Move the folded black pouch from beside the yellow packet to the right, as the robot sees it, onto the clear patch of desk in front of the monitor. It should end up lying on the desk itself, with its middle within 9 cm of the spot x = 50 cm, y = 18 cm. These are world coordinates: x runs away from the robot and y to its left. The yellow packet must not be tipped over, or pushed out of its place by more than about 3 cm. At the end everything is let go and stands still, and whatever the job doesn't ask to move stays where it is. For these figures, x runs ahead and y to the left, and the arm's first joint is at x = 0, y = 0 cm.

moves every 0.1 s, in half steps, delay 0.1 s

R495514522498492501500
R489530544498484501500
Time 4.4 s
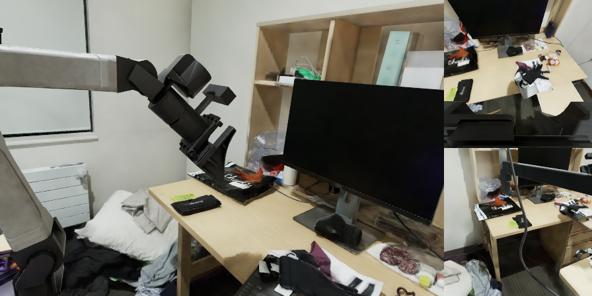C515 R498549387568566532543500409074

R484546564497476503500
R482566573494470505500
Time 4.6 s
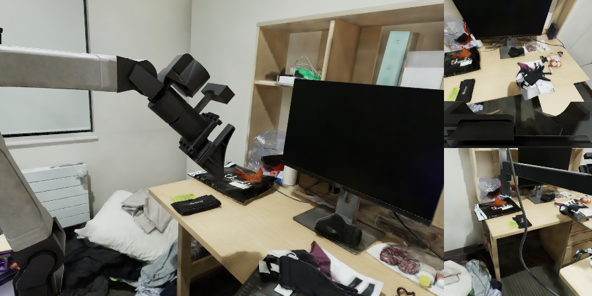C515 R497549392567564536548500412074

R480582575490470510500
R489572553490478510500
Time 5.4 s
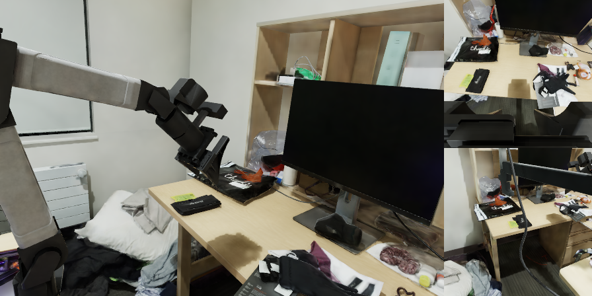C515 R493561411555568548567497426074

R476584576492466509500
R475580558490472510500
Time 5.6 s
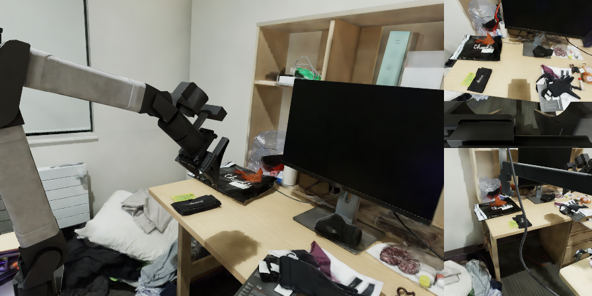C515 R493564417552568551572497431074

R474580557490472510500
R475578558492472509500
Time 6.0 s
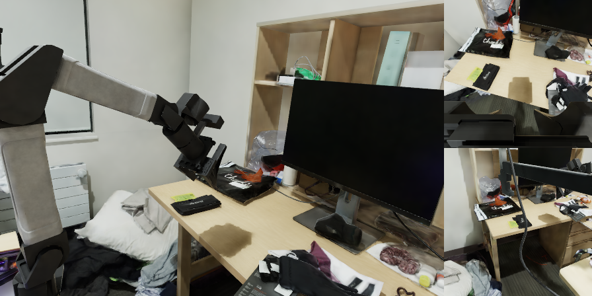C515 R490572426544571555581497441074

R476570560492472509500
R479560566495470507500
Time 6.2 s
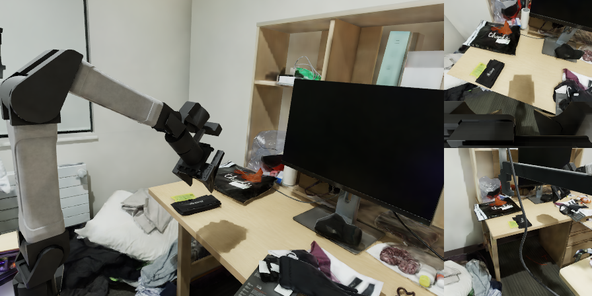C515 R488577430539573556584497446074

R477562580497466505500
R480554565497472505500
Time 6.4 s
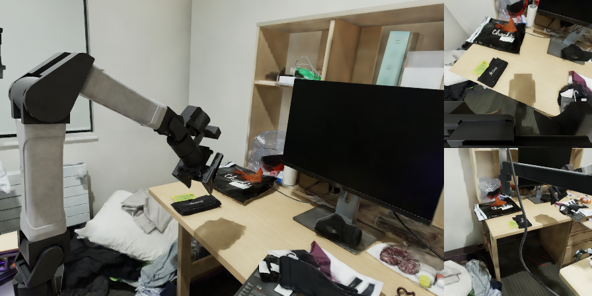C515 R487581435534574558588497452074

R479556566497472505500
R480556568497470505500
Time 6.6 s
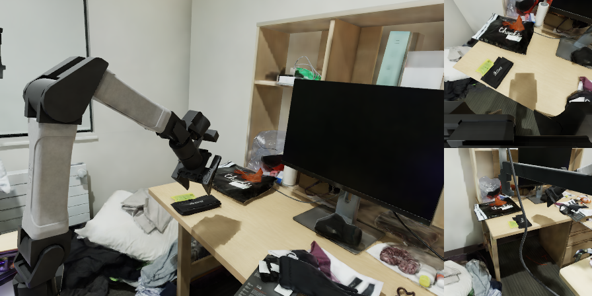C515 R486584439530575559590498457074

R478564582497466505500
R476558563495470507500
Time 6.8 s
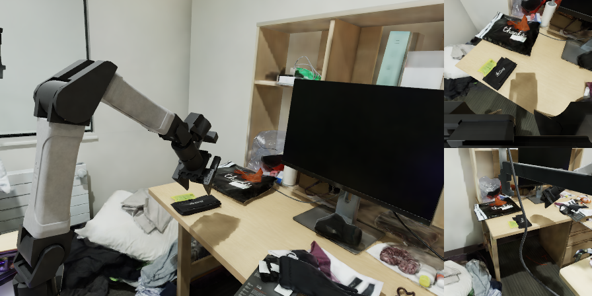C515 R486587445526575561593498463074

R474560557495472507500
R476556550494474505500
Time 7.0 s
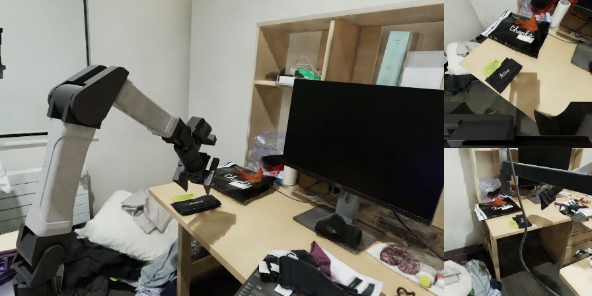C515 R484590450521576562595498469074

R479556553494474505500
R476556547492476506500
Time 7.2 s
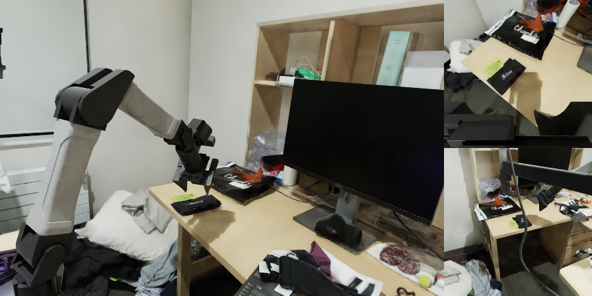C515 R484592454518576563597498474074

R478554536493478508500
R479550525493482508500
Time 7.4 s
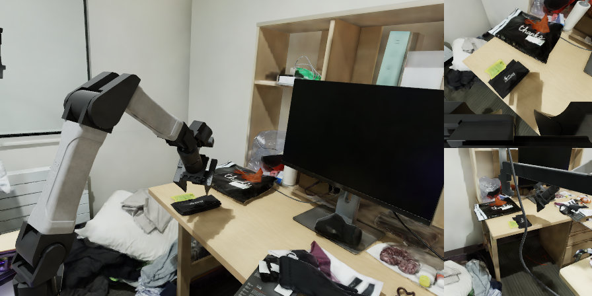C515 R483594458515576564598498479074

R478548518493484508500
R478548515491486508500
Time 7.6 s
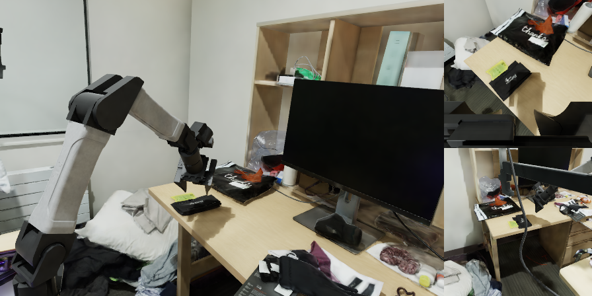C515 R483595460514576564598498481074

R477548516491486508500
R477548513491488508500
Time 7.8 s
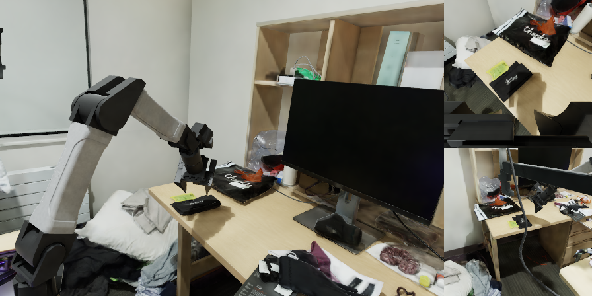C515 R483595462513575565599498483074

R475550507489488509500
R475552504489488509500
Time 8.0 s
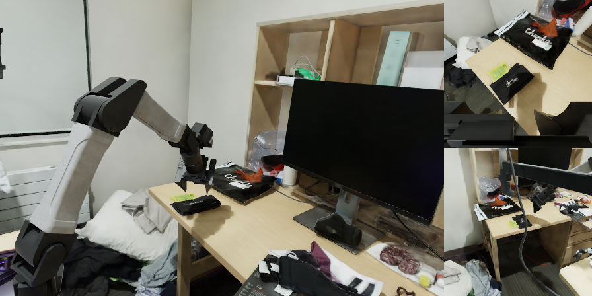C515 R483596463512575565599497485074

R477548500489490509500
R478546495489492509500
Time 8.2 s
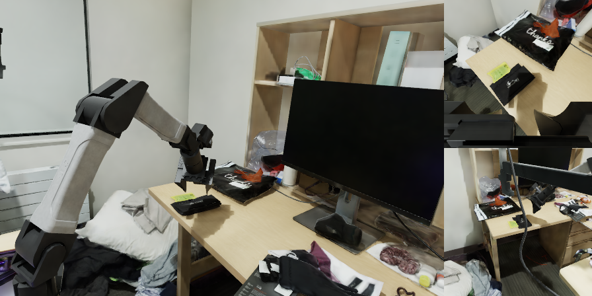C515 R483596464511575565599497486074

R478544492490494510500
R480542491490494510500
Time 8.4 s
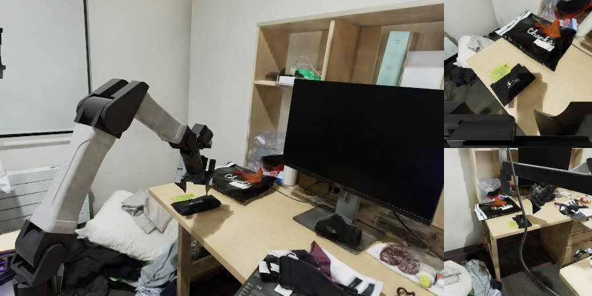C515 R482596464511575565599497487074

R480544491490494510500
R480544491489494509500
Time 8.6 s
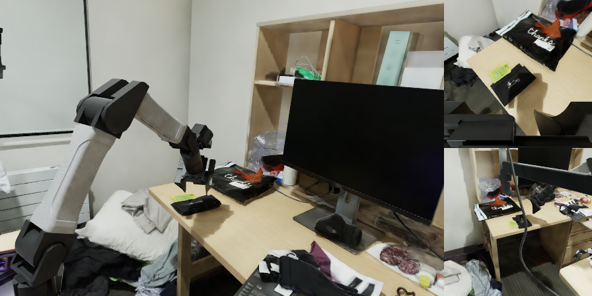C515 R482597464510575565599498487074

R482538491489496509500
R485526491492496506500
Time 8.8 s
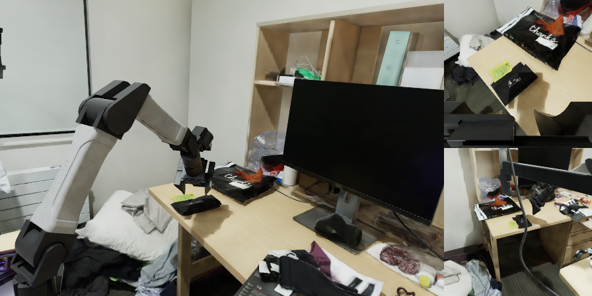C515 R481600464508577563599500488074

R491510495495498504500
hold
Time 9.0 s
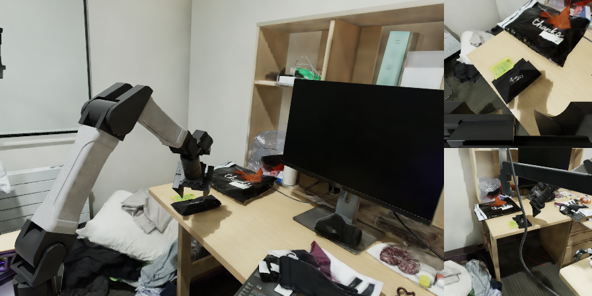C515 R480602463506578562599501489074

R500496500
hold
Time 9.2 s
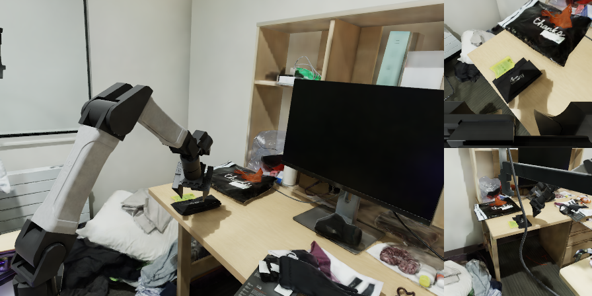C515 R480602463506578562599501489074

hold
hold
R499498524502500499460
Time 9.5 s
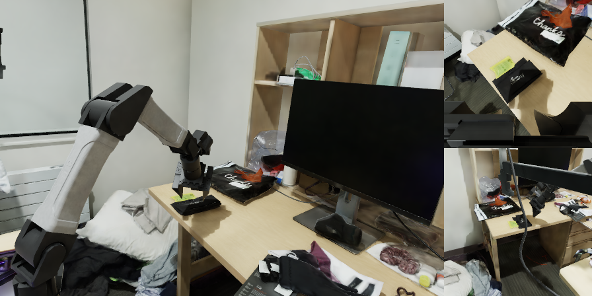C515 R480602463505579562599501490074

R498500548504500499460
R496506575506502498460
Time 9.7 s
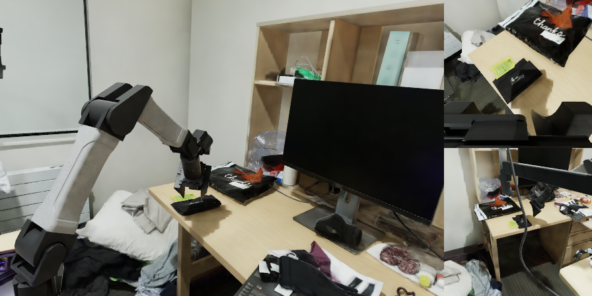C515 R480601466505578563600501491039

R492518583504504499462
R494522563501506502483
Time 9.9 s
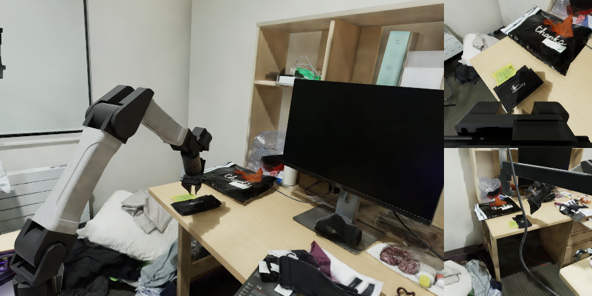C515 R479601474504576565600500493001

R499528560500510500500
R503528562500512500500
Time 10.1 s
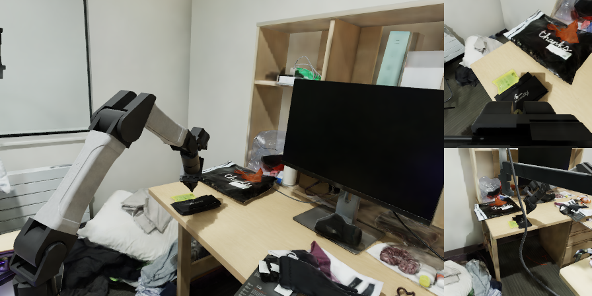C515 R477602480503575566600500494000

R507526553502512499500
R504534556500512500500
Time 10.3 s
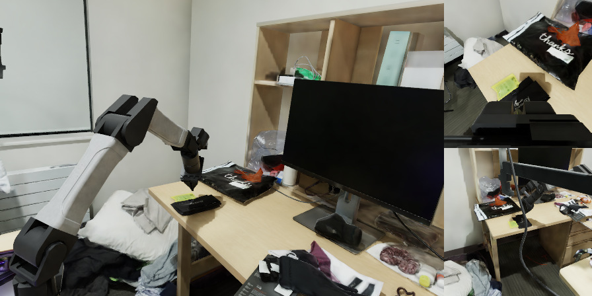C515 R477603486505574567600499493000

R500542554500510500500
R504540553500510500500
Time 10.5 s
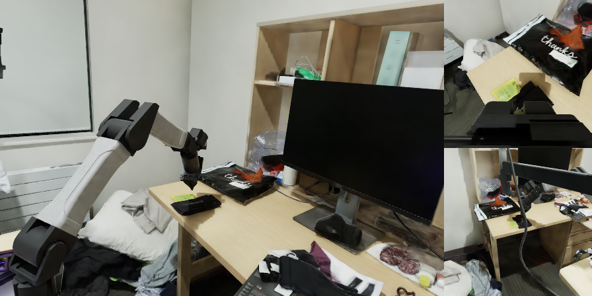C515 R477605491505573568600499494000

R504552530496510501500
R504556512494510502500
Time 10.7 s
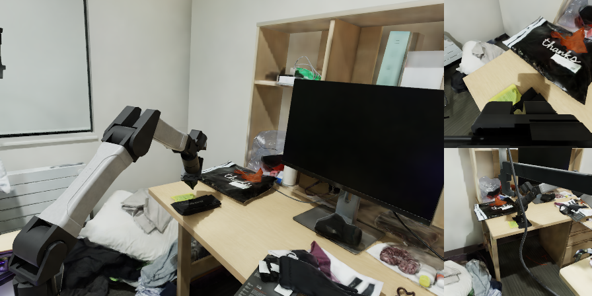C515 R476608496505572569600499494000

R505556503493512503500
R507552499494510502500
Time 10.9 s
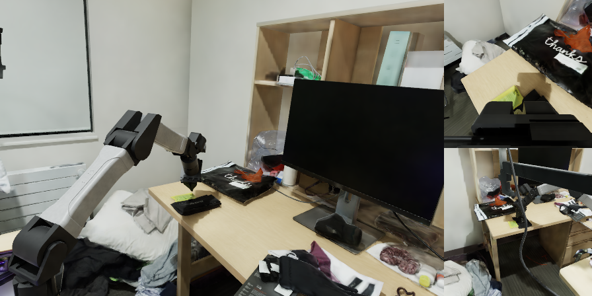C515 R476612496504573568600500493000

R507542502496510501500
R506532498496508501500
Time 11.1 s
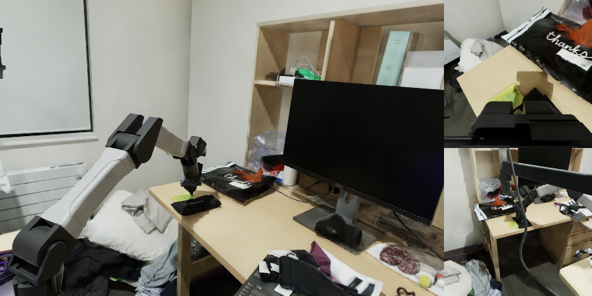C515 R476615496504575567600501493000

R507526499497508500500
R509526498497508500500
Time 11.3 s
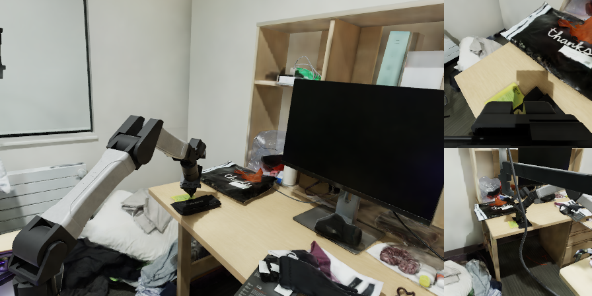C515 R475616496504575566600501493000

R507528497497508500500
R506532495496508501500
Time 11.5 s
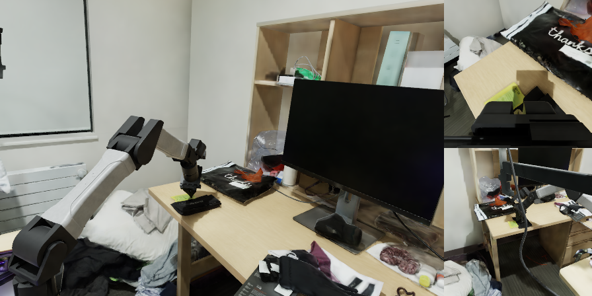C515 R475617496504575566600501493000

R506530495496508501500
R507524497497508500500
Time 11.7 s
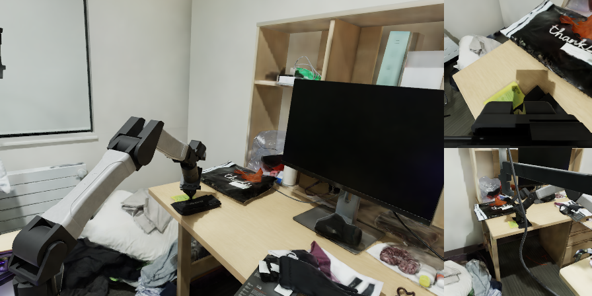C515 R475619495504576565600501493000

R509518498497508500500
R507512499499508498500
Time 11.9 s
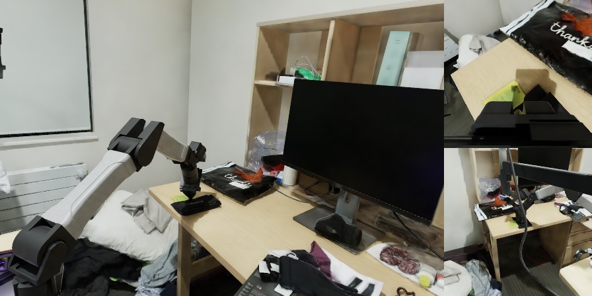C515 R475619495504576565600501493000

R509512498499508498500
R507514497499508498500
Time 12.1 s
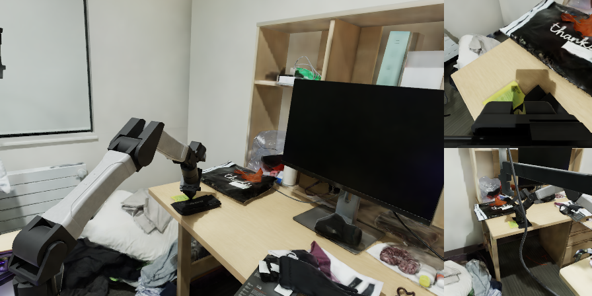C515 R475619495504576565600501492000

R506514498499508498500
R504512499
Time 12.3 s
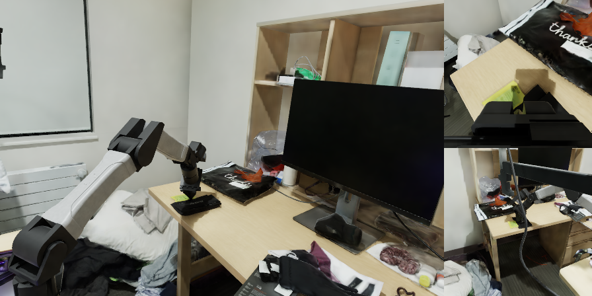C515 R476619495505576565600501491000

R503510500
R501506502
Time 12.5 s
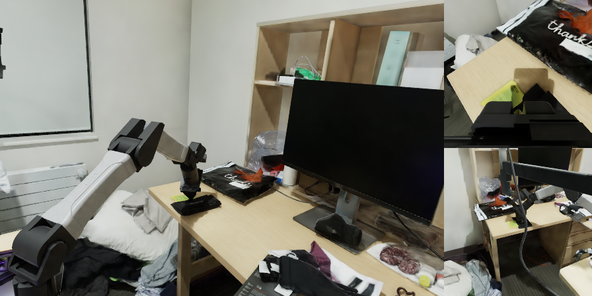C515 R476620495506577564599501489000

R501504502
R500504500
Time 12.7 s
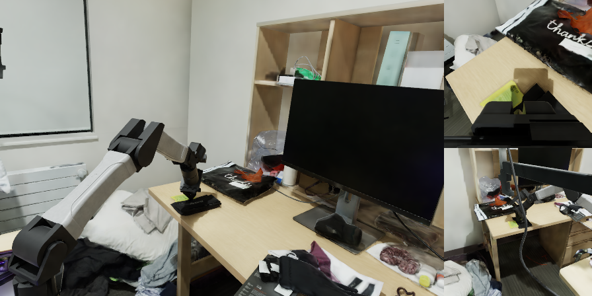C515 R476620495507576564599500489000

R499504498
R497504497
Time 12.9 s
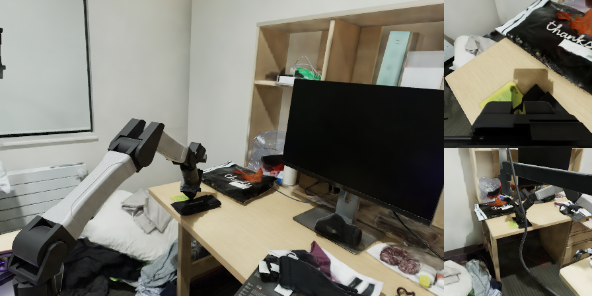C515 R476620496507576565599500489000

R499504496
R499504496
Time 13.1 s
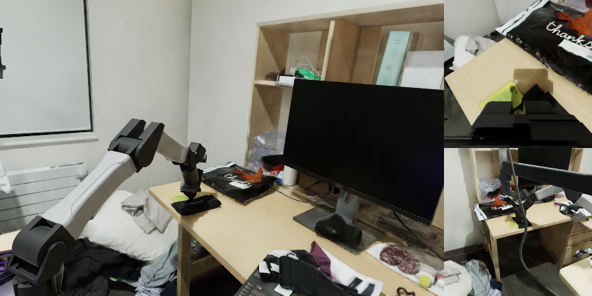C515 R476620496507576565599500489000

R498504494
R498504494
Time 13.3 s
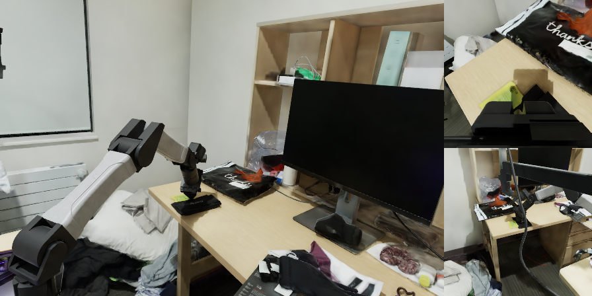C515 R476620496507576565599500489000

R498504494
R498504494
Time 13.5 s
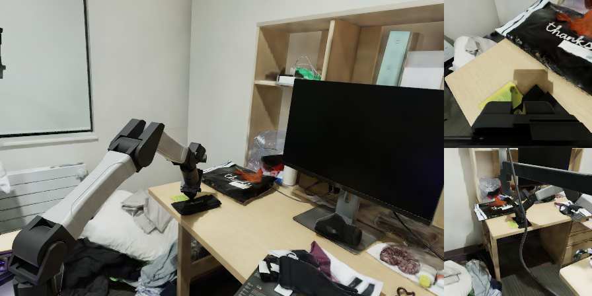C515 R476620496508575565599500489000

R498504494
R504502489
R510500484
R523500471
R533500458
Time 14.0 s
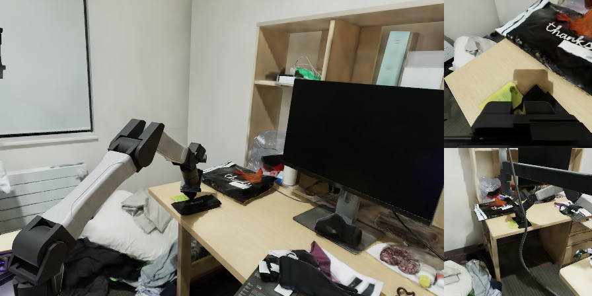C515 R476620496508575566599500489000

R545500441
R563500421493500503500
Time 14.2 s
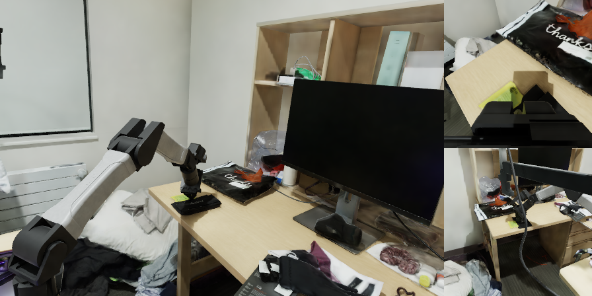C515 R477620495506573568600501490000

R575500409491502502500
R583502405490502500500
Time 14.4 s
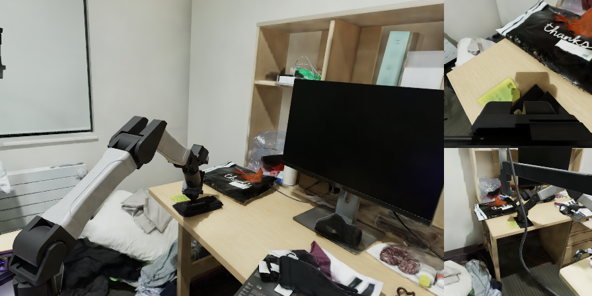C515 R481620490505573568599502490000

R582502404490500500500
R577502407492500499500
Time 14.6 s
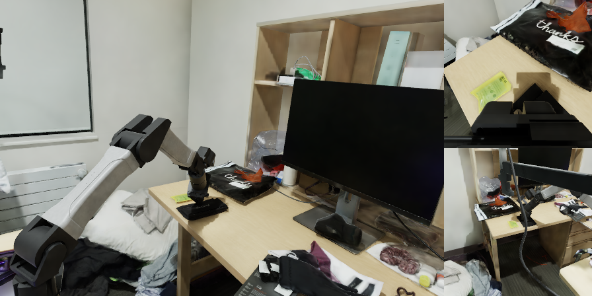C515 R487620485505573568599502489000

R574502407492500499500
R571502407492500499500
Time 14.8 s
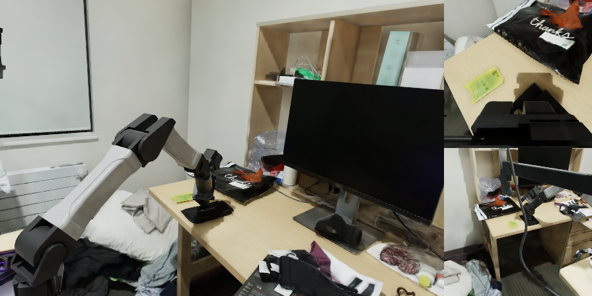C515 R491620480505573568599503490000

R573500408490500498500
R573502406490500498500
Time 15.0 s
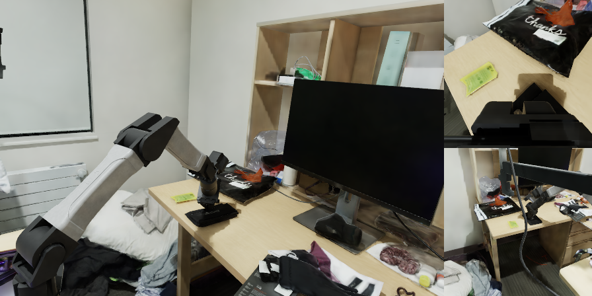C515 R496620475505573568599503490000

R573502403489500499500
R572502401490500500500
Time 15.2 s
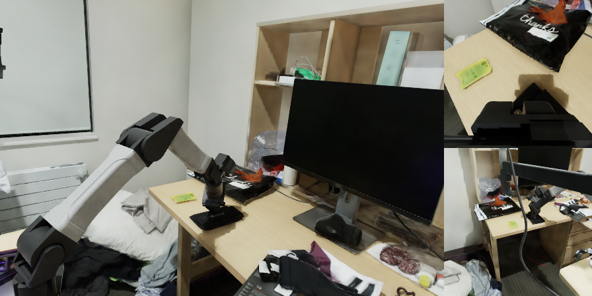C515 R501620471505573569599502490000

R566502403488500502500
R559502404488500502500
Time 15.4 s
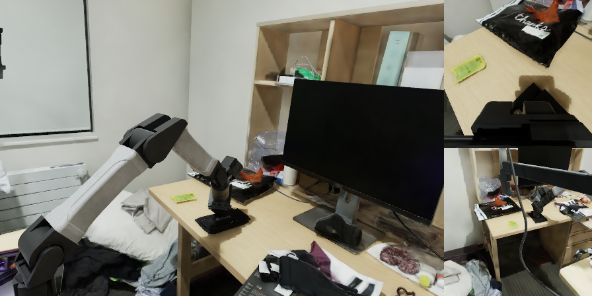C515 R507620466506572569599502490000

R545502415487500503500
R534502424487500503500
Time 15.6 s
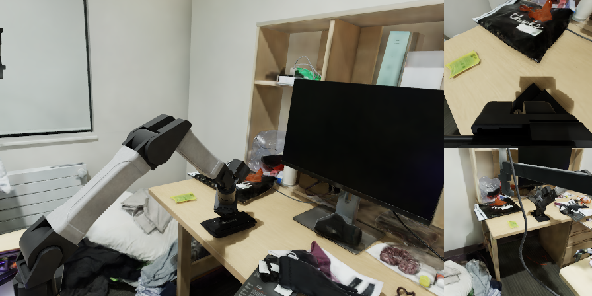C515 R511620462506572570599502490000

R523502436487502503500
R516502443487502503500
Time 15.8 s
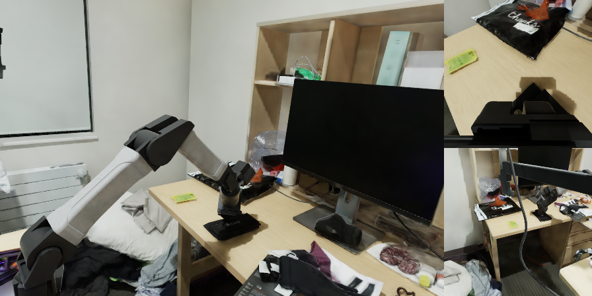C515 R513620460505572570600501491000

R512492452488502502500
R513484456487504500500
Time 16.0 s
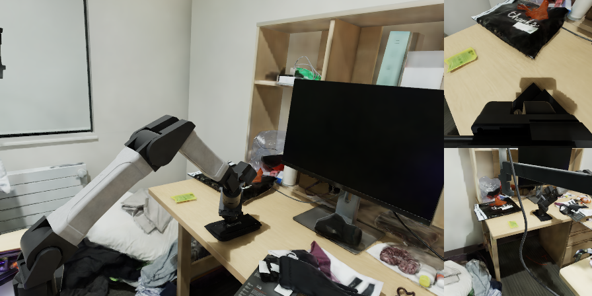C515 R513620459505571570600501491000

R517464461490504498500
R519446467493504495500
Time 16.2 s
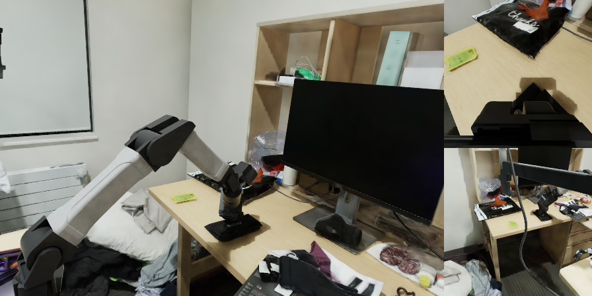C515 R513620458505572569600501492000

R522434472497506493500
R525422480500506490500
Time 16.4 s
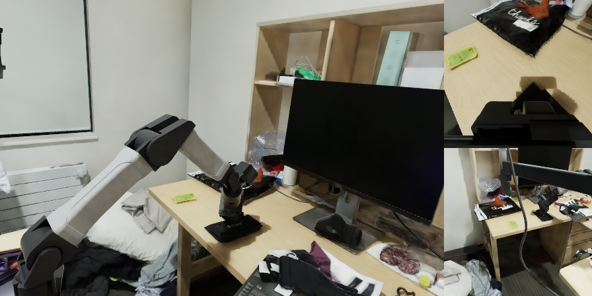C515 R513620456505574567600502491000

R526424487504504489500
R528424493506502488500
